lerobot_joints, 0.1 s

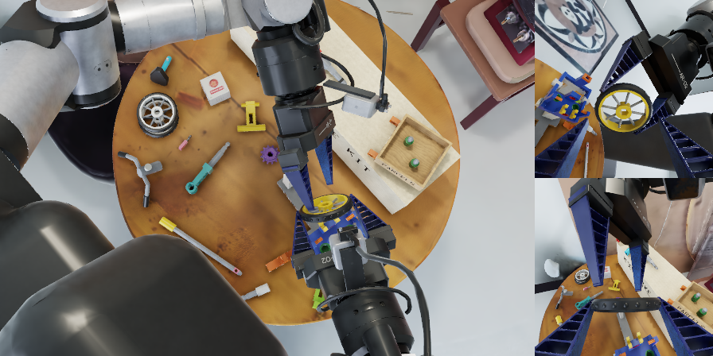R joints -27 -60 63 -118 -36 7 -85, 307 -5 318, 38 83 -40, 91 -42 -1, 80. L joints -49 36 -41 -59 116 84 133, 317 18 329, -36 -83 -43, -62 -14 77, 89. Camera 166 -33 1312, 11 12 -99, 74 -67 0
{"right_j1.pos": -27.2, "right_j2.pos": -60.0, "right_j3.pos": 63.1, "right_j4.pos": -117.8, "right_j5.pos": -36.5, "right_j6.pos": 7.1, "right_j7.pos": -85.4, "right_grip.pos": 77, "left_j1.pos": -48.8, "left_j2.pos": 35.5, "left_j3.pos": -41.3, "left_j4.pos": -59.2, "left_j5.pos": 116.5, "left_j6.pos": 83.6, "left_j7.pos": 132.5, "left_grip.pos": 86}

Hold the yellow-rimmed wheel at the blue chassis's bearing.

{"right_j1.pos": -27.2, "right_j2.pos": -60.0, "right_j3.pos": 63.1, "right_j4.pos": -117.8, "right_j5.pos": -36.5, "right_j6.pos": 7.1, "right_j7.pos": -85.4, "right_grip.pos": 39, "left_j1.pos": -49.0, "left_j2.pos": 36.1, "left_j3.pos": -41.0, "left_j4.pos": -59.1, "left_j5.pos": 116.8, "left_j6.pos": 84.2, "left_j7.pos": 132.4, "left_grip.pos": 85}
